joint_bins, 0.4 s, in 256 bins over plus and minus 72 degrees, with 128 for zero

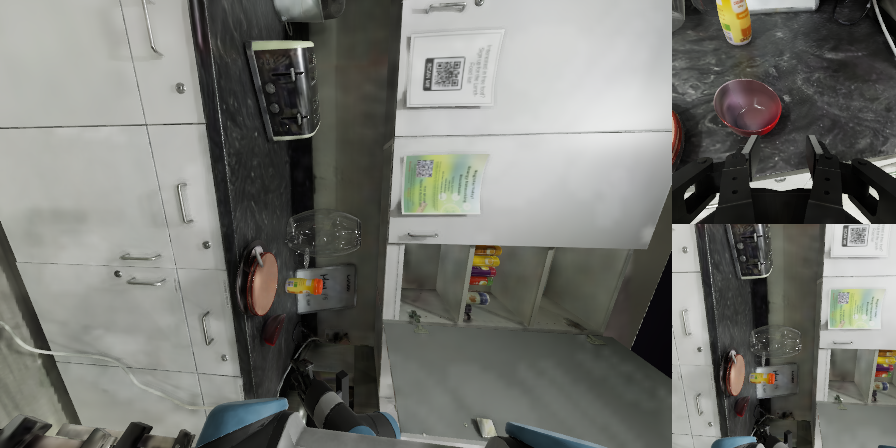R joints -261 -96 127 20 -296 150, 294 -312 153, 52 -49 -69, -67 -74 3, 40. Camera 184 462 326, 69 -72 -9, 7 -5 100

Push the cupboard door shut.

93 139 111 183 105 58 120
